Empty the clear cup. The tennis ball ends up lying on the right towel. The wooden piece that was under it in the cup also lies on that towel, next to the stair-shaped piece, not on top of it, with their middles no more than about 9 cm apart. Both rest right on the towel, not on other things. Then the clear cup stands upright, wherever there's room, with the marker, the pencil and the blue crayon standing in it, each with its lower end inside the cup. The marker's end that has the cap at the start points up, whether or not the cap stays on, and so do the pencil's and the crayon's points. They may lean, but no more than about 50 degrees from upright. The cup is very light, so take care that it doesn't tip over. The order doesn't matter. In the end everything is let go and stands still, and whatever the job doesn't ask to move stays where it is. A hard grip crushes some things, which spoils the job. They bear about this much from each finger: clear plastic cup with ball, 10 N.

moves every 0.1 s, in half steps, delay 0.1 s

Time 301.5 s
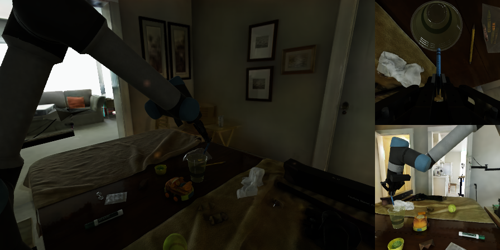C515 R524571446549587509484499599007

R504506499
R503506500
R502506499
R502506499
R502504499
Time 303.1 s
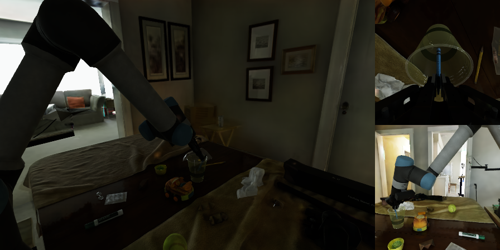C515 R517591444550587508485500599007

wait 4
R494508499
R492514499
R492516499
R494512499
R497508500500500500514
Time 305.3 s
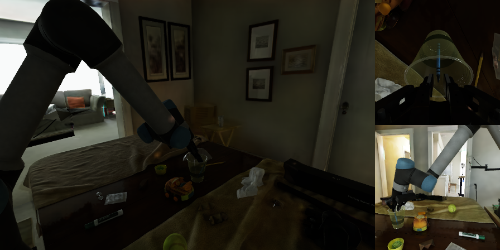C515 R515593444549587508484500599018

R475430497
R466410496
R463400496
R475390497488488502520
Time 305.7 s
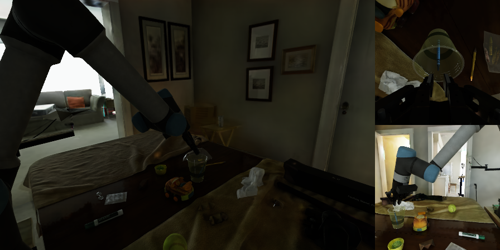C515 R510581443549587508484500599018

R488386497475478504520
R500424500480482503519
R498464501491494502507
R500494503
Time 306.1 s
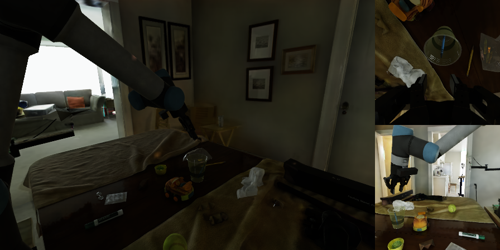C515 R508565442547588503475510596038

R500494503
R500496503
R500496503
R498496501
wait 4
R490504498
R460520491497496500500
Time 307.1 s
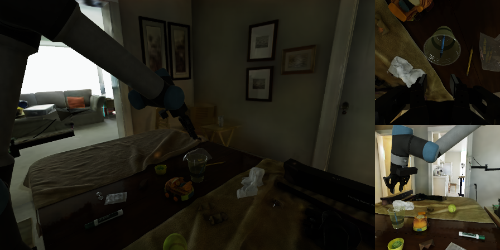C515 R508564443546589503476510596038

R416544478493492503500
R373568461488490504500
R340584438485488507500
R317592416484486505500
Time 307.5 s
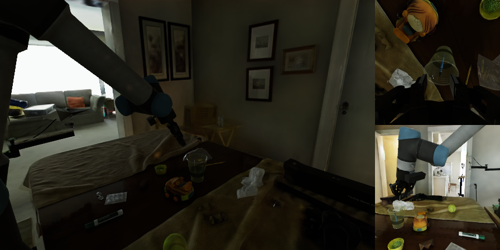C515 R491573438545590500471514595038

R304596393482482507500
R302594372481482505500
R308588354478482505500
R323578340480482503500
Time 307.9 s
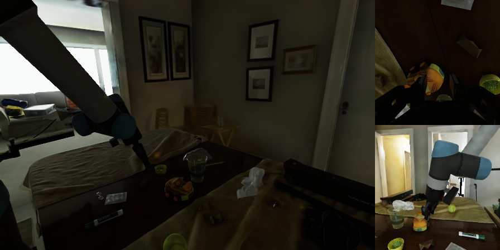C515 R456591417541591494460524588038

R345568335481482502500
R372556341483484501500
R400542360484488500500
R430530390487490500500
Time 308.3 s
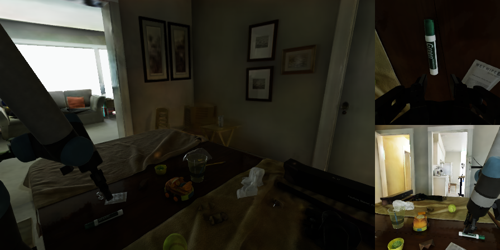C515 R428603388541590487451534580038

R458518431493494501500
R483508470
R495502491
hold
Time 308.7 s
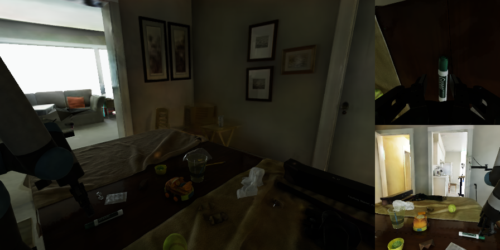C515 R421606376541590484448537577038

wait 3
R500510500
R500530497
R498546494500498500500
R498542491
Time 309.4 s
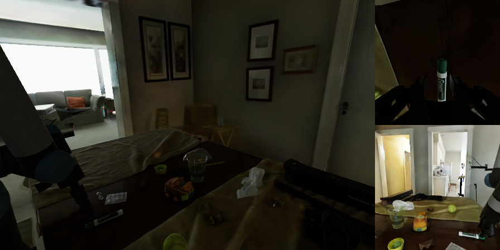C515 R421609376542590485448537577038

R498522494
R499508496
hold
hold
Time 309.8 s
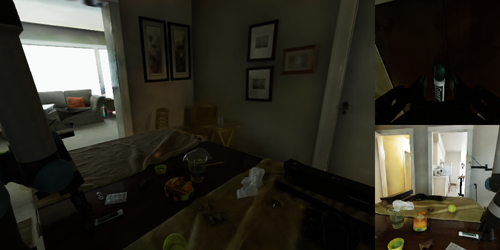C515 R421613375542590485447537576038

hold
hold
R500502497500500500462
R500500500500500500462
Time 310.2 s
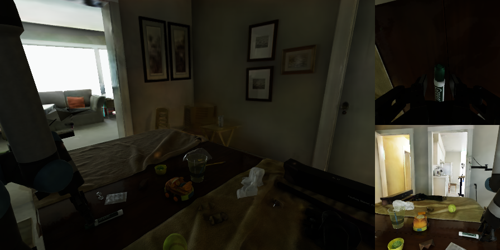C515 R421613375542590485447537576038

R500500500500500500463
R500500500500500500478
R500500500500500500486
R500500500500500500486
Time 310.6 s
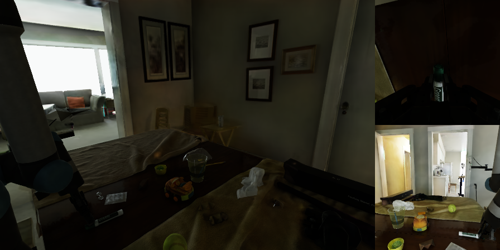C515 R421613375542590485447537576014

R500500500500500500486
hold
hold
hold
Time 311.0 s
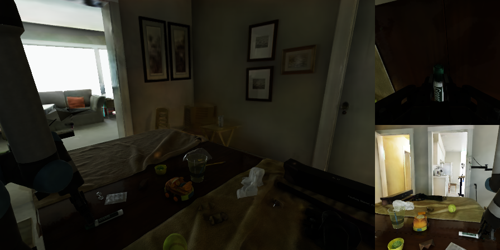C515 R421613375542590485447537576014

hold
R500488500
R500476500
R501446502
R501424502
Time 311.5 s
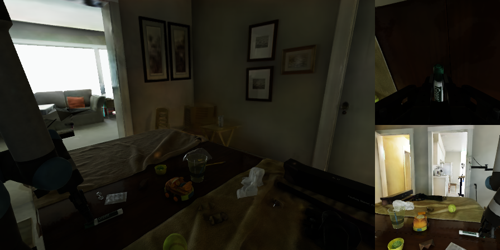C515 R421610375542590485447538576013

R501400504506512508490
R501394504510526515490
R499388506515536522490
R499388506515536522490
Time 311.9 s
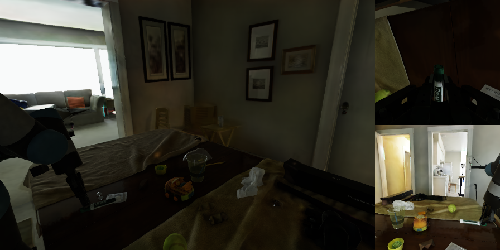C515 R420593375534593484453532582013

R501388504516536520490
R501388504515536522490
R501428502510522512490
R501468502505508506490
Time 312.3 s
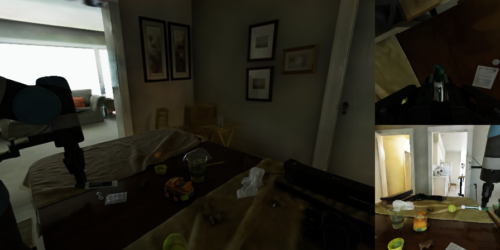C515 R420574375518597486469519593013

R501498502
R501496502
R501496502
hold
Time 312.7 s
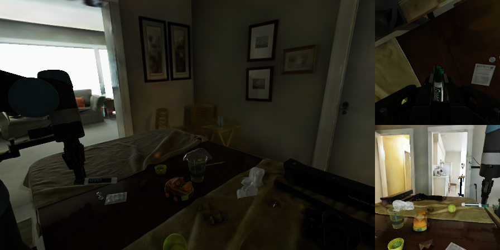C515 R420572375516598487470518594013

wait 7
R501500507501504502490
R504496527507512505490
R511492555513526513490
R522488585521538519490
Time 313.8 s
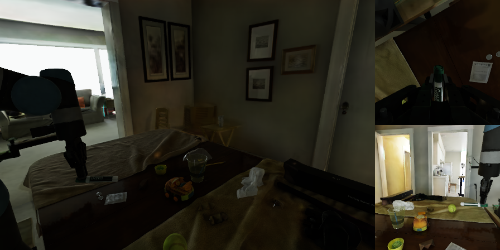C515 R421571378514598489474514595012

R536486612525550528490
R552482635530560535490
R574480653533568541490
R599480664535574544490
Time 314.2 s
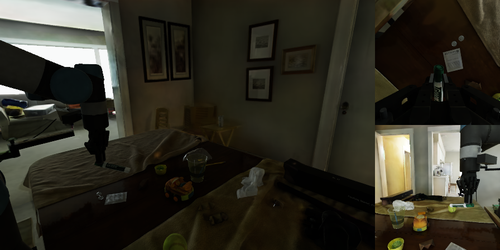C515 R430567403491599508511493599012

R624480667535578546490
R647482661534578552490
R669482649534576555490
R685486631535572556490
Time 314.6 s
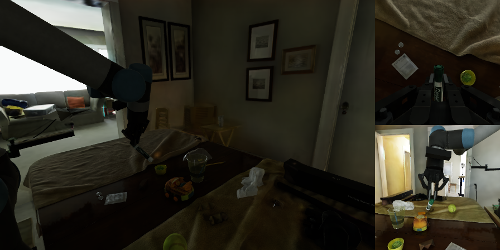C515 R451564429474590535554484582012

R693490607534568555490
R693496581533562553490
R683500558532554549490
R664504538528544544490
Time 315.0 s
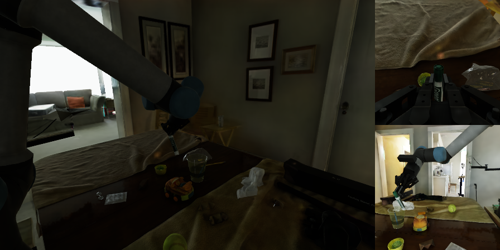C515 R491561450468566568589496545012

R637506518524534537490
R603506507518526529490
R562506501511516517490
R527506502503506507490
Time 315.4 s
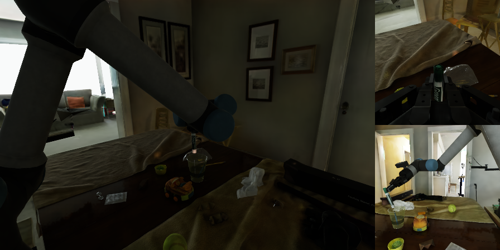C515 R510561452470551581595508530012

R507506499
R500506500
R498506501
R498506501
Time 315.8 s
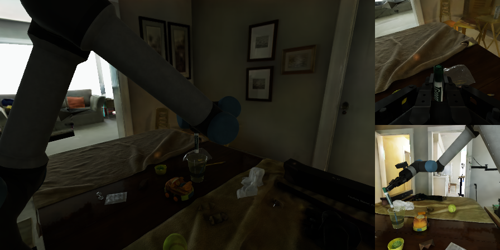C515 R512561452471550582595509528012

R498506501
R498504501
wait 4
R503552488
R501642463
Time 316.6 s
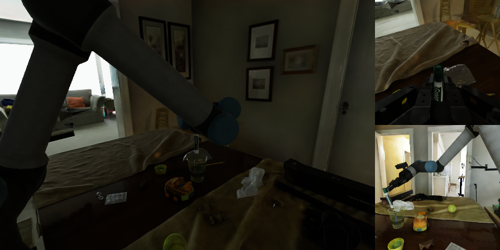C515 R512563452471550582595510528012

R497676451
R497614467
R500534487
hold
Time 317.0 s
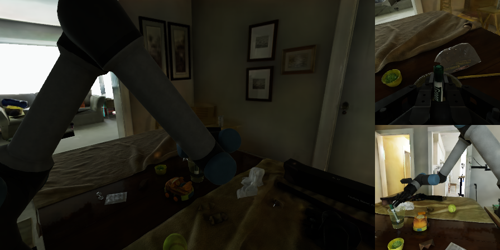C515 R512585446470550582595510529012

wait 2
R501508494
R501514494
R501518494
R499514496
R499508496500500500516
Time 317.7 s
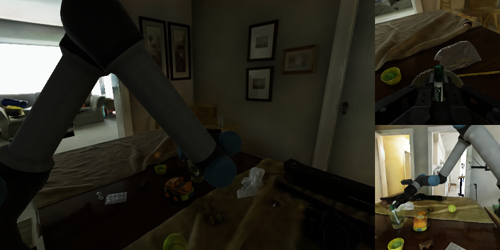C515 R512588446470550582595510528012

R500504497500500500516
R500502497500500500516
R502502499500502500508
hold
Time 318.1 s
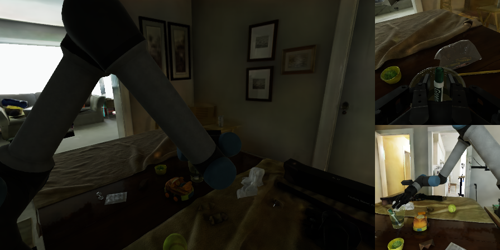C515 R512588445470550582595510528028

hold
hold
hold
hold
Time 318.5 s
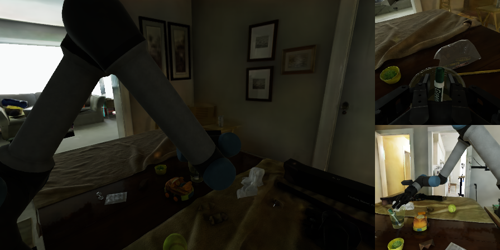C515 R512588445471550582596510528028

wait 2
R502488490
R505478481
R512458464
R516444456
R522426441
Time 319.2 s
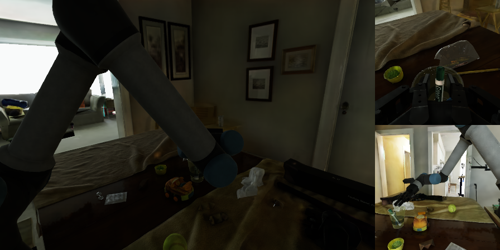C515 R513584441471550582596511528028

R526418436
R519402457493514501500
R512392483485528504500
R503384500479538506500
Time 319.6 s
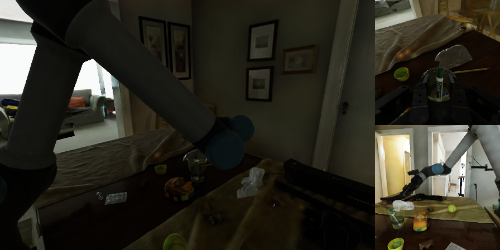C515 R517567431477553582597513519028

R503386500481538505500
R498386501481536505495
R500386503481538505495
R498426501488524504495
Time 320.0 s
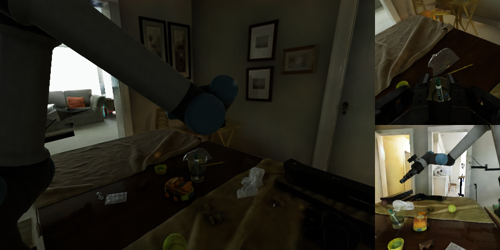C515 R518550431491561579598518497026

R500464503496510501500
R497494503
R498494504
R497496503
